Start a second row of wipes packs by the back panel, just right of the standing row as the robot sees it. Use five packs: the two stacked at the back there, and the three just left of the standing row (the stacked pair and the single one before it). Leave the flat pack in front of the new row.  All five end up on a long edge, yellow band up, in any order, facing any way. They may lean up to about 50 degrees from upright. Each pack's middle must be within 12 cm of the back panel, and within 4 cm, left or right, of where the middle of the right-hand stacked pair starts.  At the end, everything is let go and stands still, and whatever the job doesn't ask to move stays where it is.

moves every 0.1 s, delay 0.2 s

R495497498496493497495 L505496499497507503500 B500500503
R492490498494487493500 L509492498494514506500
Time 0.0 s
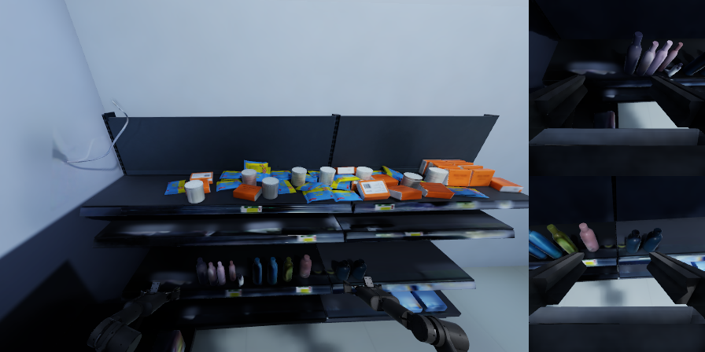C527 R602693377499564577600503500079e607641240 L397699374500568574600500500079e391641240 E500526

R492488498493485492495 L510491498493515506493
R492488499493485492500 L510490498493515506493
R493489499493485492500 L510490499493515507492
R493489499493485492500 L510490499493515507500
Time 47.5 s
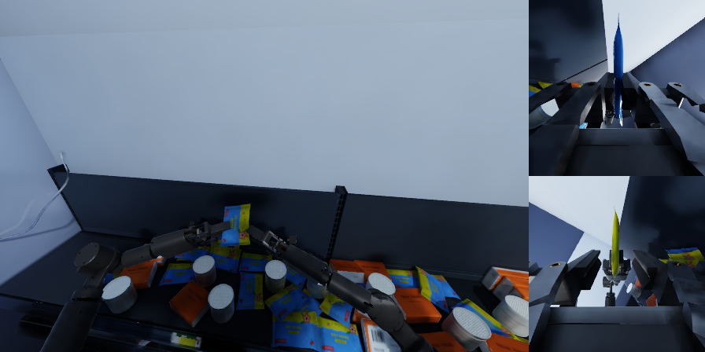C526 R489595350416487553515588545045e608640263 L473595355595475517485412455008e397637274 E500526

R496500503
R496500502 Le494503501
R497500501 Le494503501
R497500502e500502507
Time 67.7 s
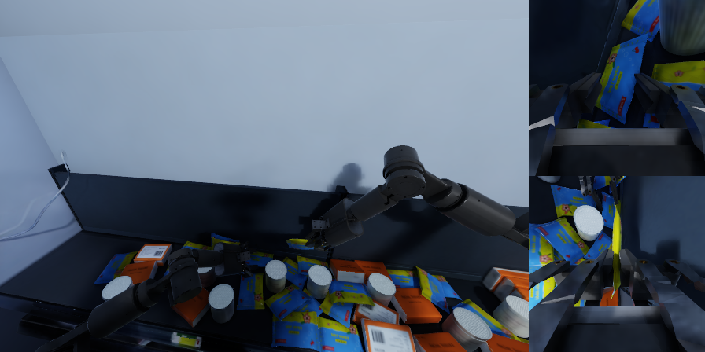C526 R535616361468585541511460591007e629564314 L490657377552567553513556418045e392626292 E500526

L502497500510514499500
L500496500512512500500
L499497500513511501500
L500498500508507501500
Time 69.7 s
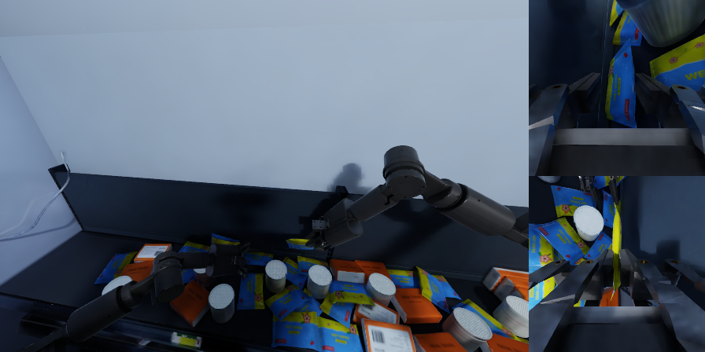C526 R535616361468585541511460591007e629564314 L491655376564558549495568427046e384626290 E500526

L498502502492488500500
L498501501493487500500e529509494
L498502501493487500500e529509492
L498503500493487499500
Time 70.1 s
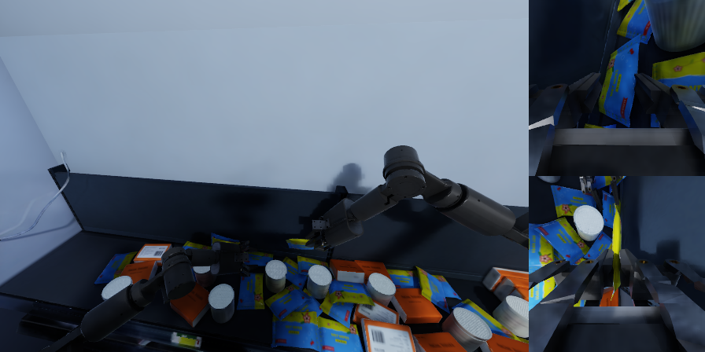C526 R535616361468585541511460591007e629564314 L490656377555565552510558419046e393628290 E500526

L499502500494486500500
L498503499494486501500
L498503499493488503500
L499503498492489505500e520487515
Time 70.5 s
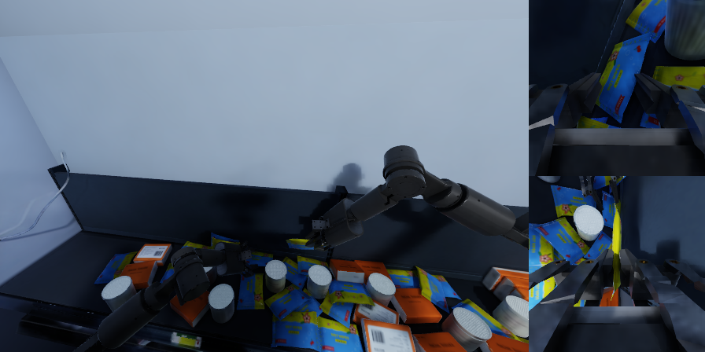C526 R535616361468585541511460591007e629564314 L489657377544570556527549417046e405629288 E500526

L499502499492492508500e519479522
L499502499493495511500
L500502500493497512500
L501502500493500513500e521467525
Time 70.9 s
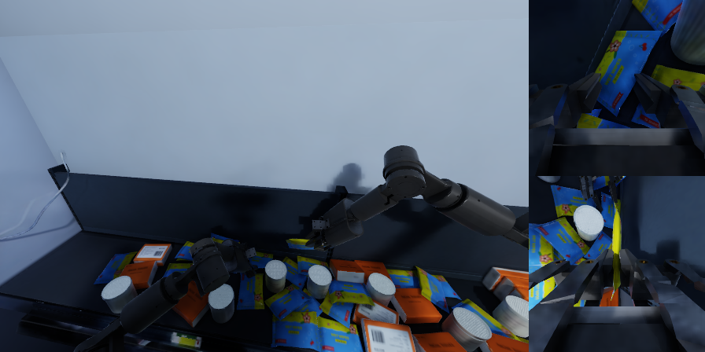C526 R535616361468585541511460591007e629564314 L488659377528580552535542416046e414623294 E500526

L501503500493502514500e519463525
L501502502493502514500
L502502499492503513500
L503501498492504512500
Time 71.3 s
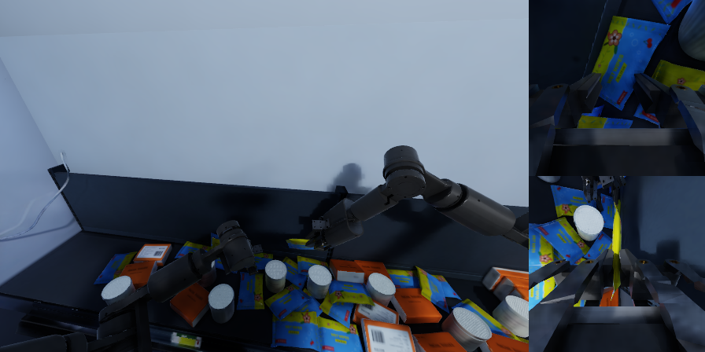C526 R535616361468585541511460591007e629564314 L487660378510589544527540412045e424609303 E500526

L503499496495503507500e508471513
L500496496498502502500
L499497495
L499496496
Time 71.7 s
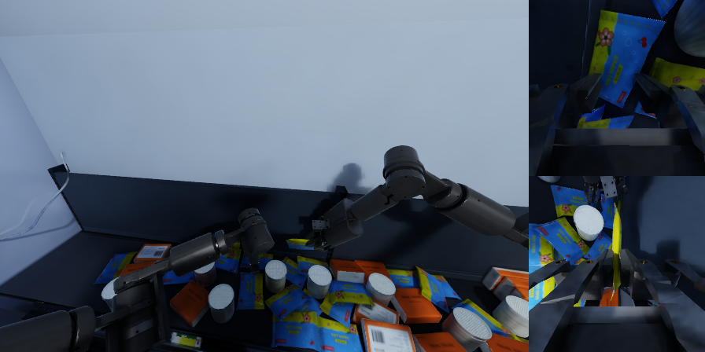C526 R535616361468585541511460591007e629564314 L488661376499594535518534408045e431596309 E500526

L500494497
L500494499
L500494500
L500493500
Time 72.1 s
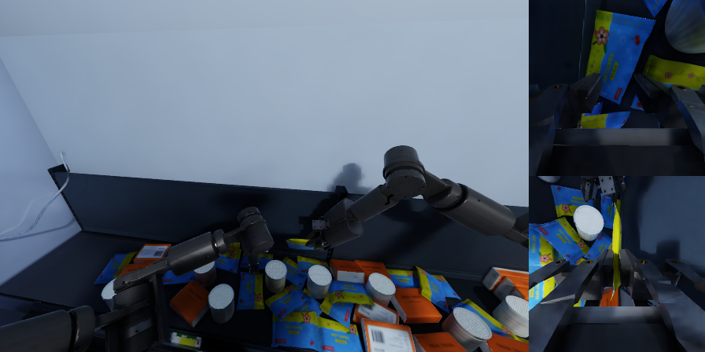C526 R535616361468585541511460591007e629564314 L488659375499594535517534408045e431595309 E500526

L499493500
L499494500
L500497500
hold
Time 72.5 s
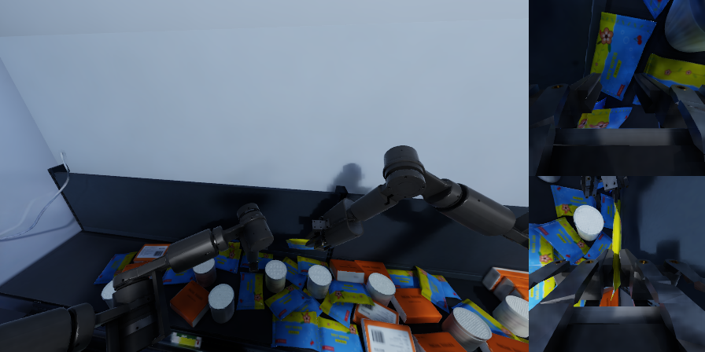C526 R535616361468585541511460591007e629564314 L487656375498594535517534408045e431594310 E500526

hold
hold
L498503500500502500500
L497505501499505500500
L498504501499504500500
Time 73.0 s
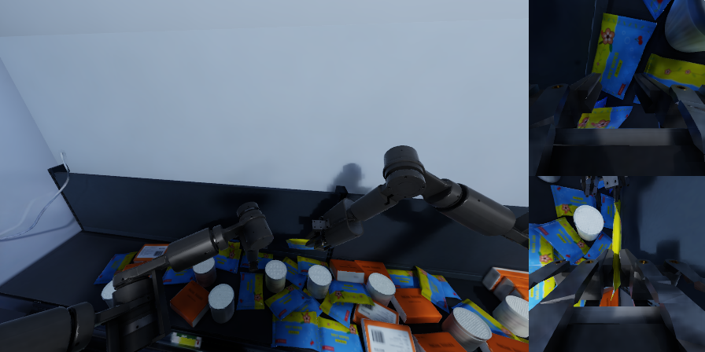C526 R535616361468585541511460591007e629564314 L488655375499594535517535408045e431594310 E500526

L497504501499503500500
L497505501499504500500
L497504501499503500500
L498504501499503500500
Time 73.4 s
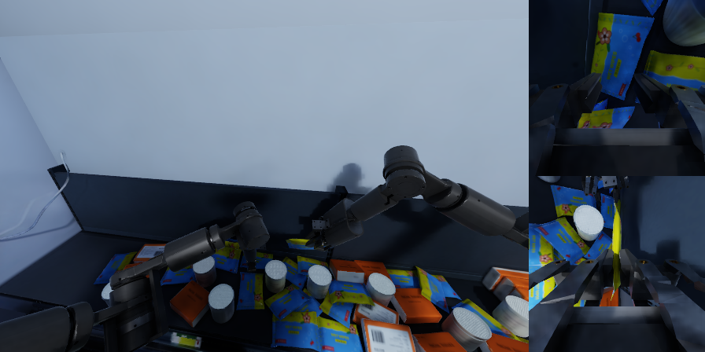C526 R535616361468585541511460591007e629564314 L487656375501594534511533406045e429594310 E500526

L498504501499503500500
L498503501499503500500
L498504501499503500500
L499502500
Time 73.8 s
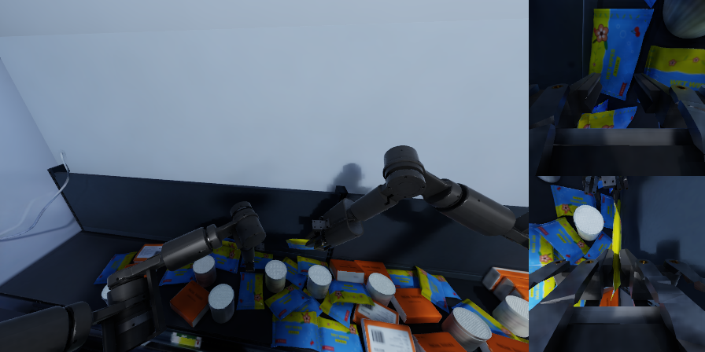C526 R535616361468585541511460591007e629564314 L486658376503595532507532405045e427595311 E500526

L499502500
L500504500
L500504500
L500503500
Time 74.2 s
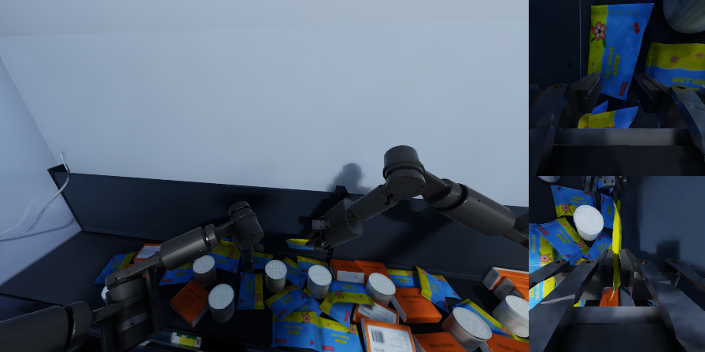C526 R535616361468585541511460591007e629564314 L485659376503595531505531405045e426595311 E500526

L500504500
L500504500
L500504500
L500504500
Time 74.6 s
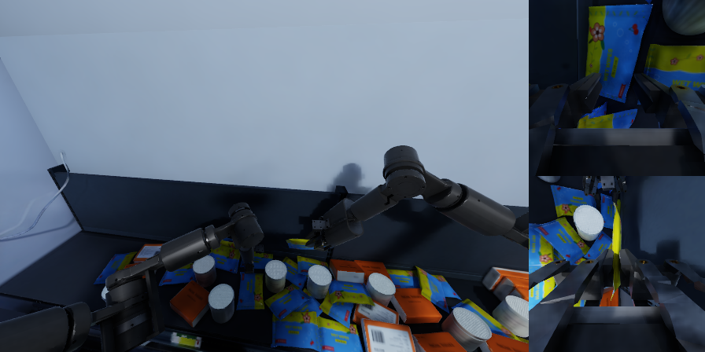C526 R535616361468585541511460591007e629564314 L486660376504595531505531405045e426596311 E500526

L500503500
hold
hold
hold
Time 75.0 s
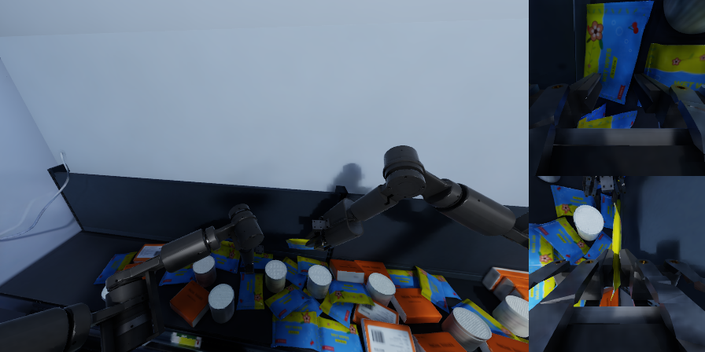C526 R535616361468585541511460591007e629564314 L486661376504595531505531405045e426596311 E500526

hold
L499503500
L500504500
L500503500
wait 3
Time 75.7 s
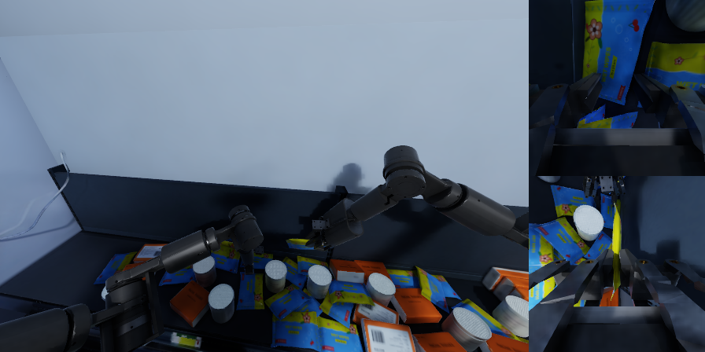C526 R535616361468585541511460591007e629564314 L486662376504595531505531405045e426597310 E500526

hold
L501500500501497500500
L503500499502494500500
L503500499502494500500
L503500499501494500500
L504500499501494500500
L504500500502494500500
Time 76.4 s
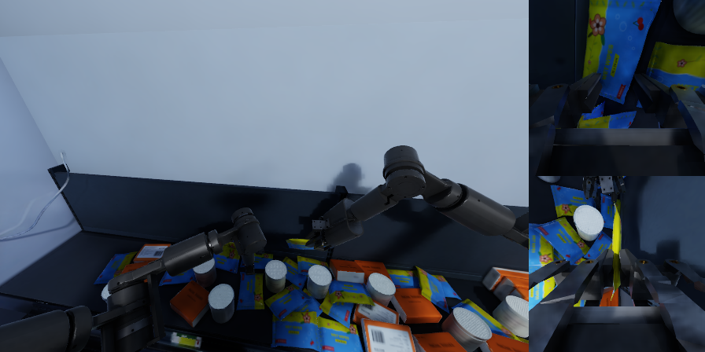C526 R535616361468585541511460591007e629564314 L485662376500594534512533406045e428597310 E500526

L505500501501497500500
L505500501
L505501501
L504501501
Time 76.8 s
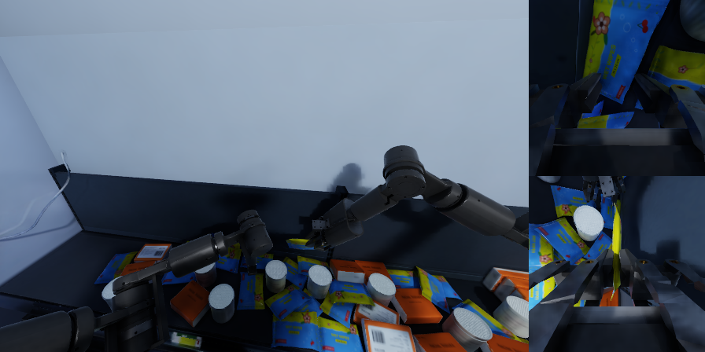C526 R535616361468585541511460591007e629564314 L486662376497594535516535408045e431596309 E500526

L503500501
L503500501
L503501501
L502501500
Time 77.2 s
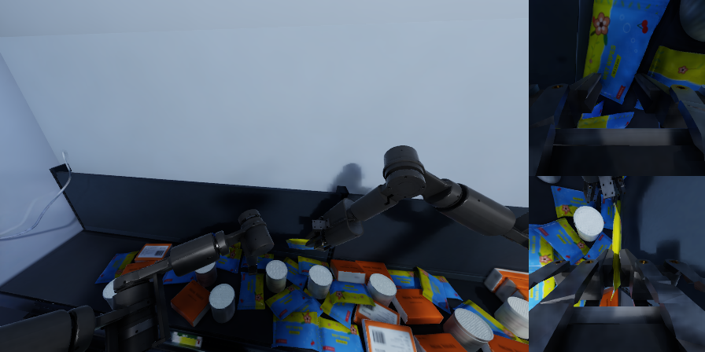C526 R535616361468585541511460591007e629564314 L486662376497594535516535408045e431595309 E500526

L502500500
L503500501
L502501501
L502501500
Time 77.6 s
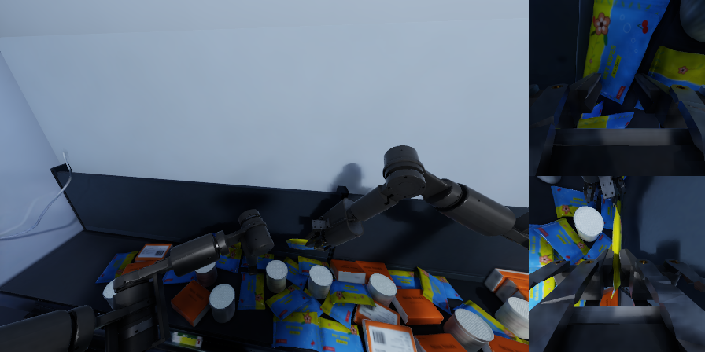C526 R535616361468585541511460591007e629564314 L486662376497594535516535408045e431595309 E500526

L503500500
L502500500
L502501501
L502501501
L503500500
L502500500
B500499495
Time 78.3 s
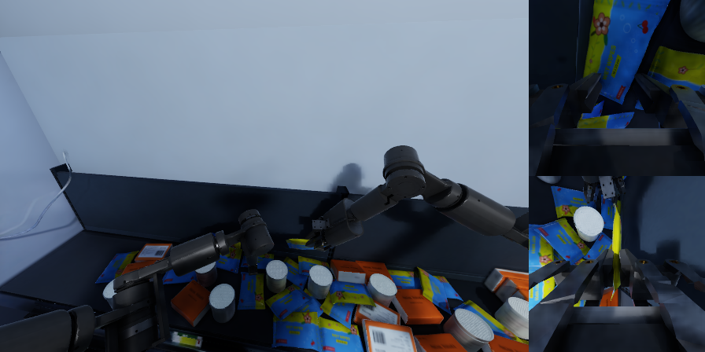C526 R535616361468585541511460591007e629564314 L486662376497594535516535408045e431595309 E500526

B500499491
B500499490
B500499494
hold
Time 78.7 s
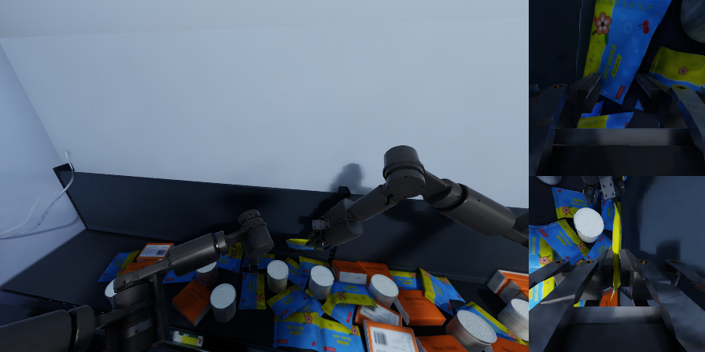C526 R537614358469585542512460591007e630562311 L489660375498594535516535408045e432594308 E500526

L502501501
L502501501
L501500501
L500500501
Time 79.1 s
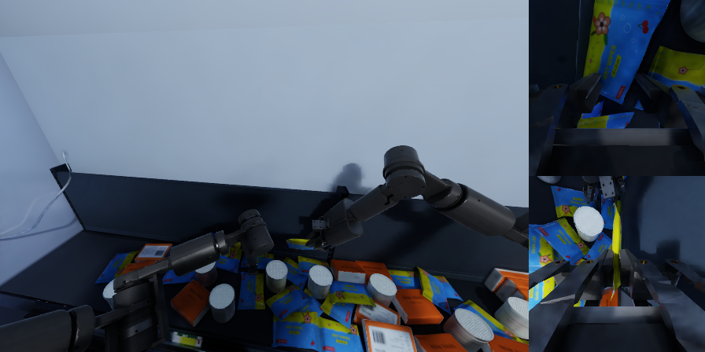C526 R535616361468585541511460591007e629564314 L486662376497594535516535408045e431595309 E500526

L499500502
L497500502 B500499494
B500499494
hold
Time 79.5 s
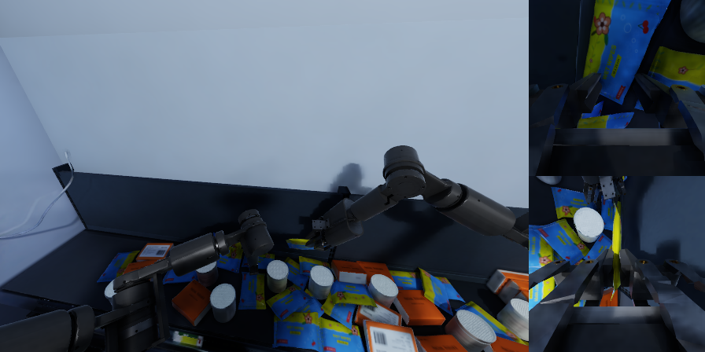C526 R536616360468585541511460591007e629564314 L487662376498594535516535408045e431595309 E500526

hold
hold
hold
L502500501
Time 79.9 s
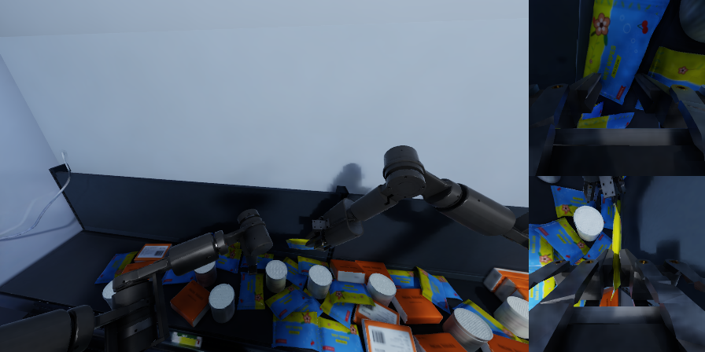C526 R535616361468585541511460591007e629564314 L486662376498594534516534407045e431595309 E500526

L503500502
L504500502
L504500503
L503497502504497494500
L501495501507495490500
L498497500508496487500
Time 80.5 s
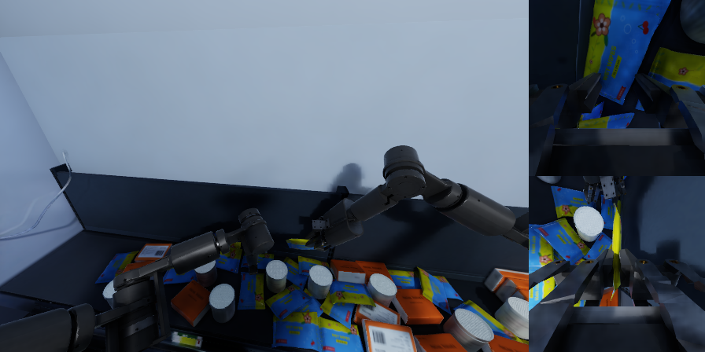C526 R535616361468585541511460591007e629564314 L487662377499594535518535408046e430596309 E500526

L498497500508497485500
L497498501508498484500
L497498502509499484500e470540476
L498498502509502486500e472539471
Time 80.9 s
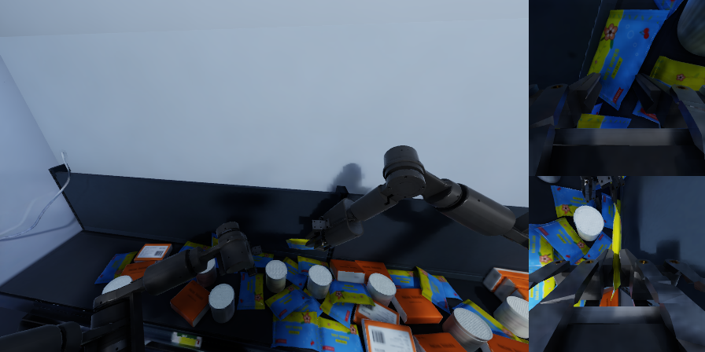C526 R535616361468585541511460591007e629564314 L487660377515588546530540413046e416610305 E500526

L500498501509505487500
L500498502509510491500
L500498502509514496500
L501497502508514498500e480510488
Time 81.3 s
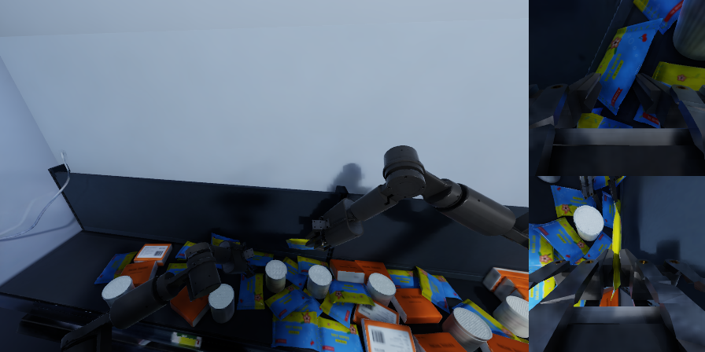C526 R535616361468585541511460591007e629564314 L487659377537574556531546417046e402624295 E500526

L501497502508515499500e485508489
L503497501508515500500
L502497500508515501500
L501497500509515501500
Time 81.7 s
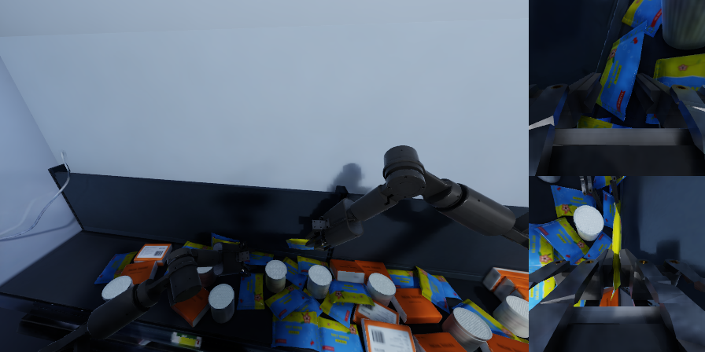C526 R535616361468585541511460591007e629564314 L489658378552567554513556418046e392626292 E500526

L501497499510515500500e480500496
L501497499511513500500e485504491
L501497499512511500500
L500499499507506500500
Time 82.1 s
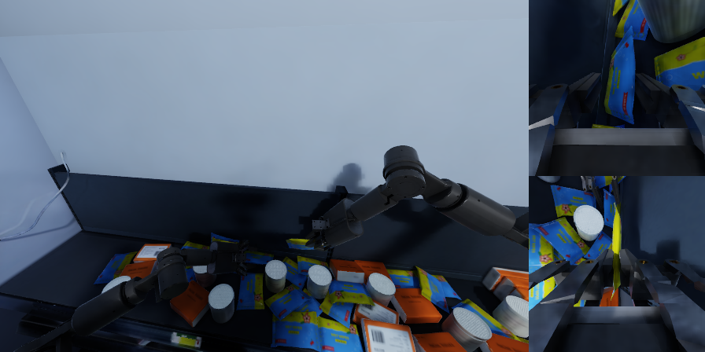C526 R535616361468585541511460591007e629564314 L490655378562560551496567426046e384625292 E500526

hold
hold
hold
L500500501
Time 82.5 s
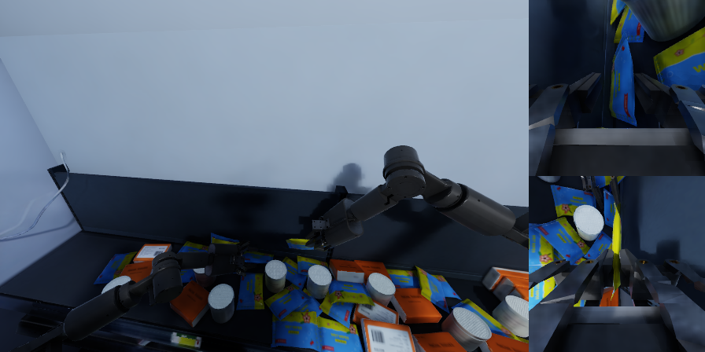C526 R535616361468585541511460591007e629564314 L491655378566556551491573432045e381625290 E500526

L500500503
L500500504
L500500503e507504498
L500500502e507505497
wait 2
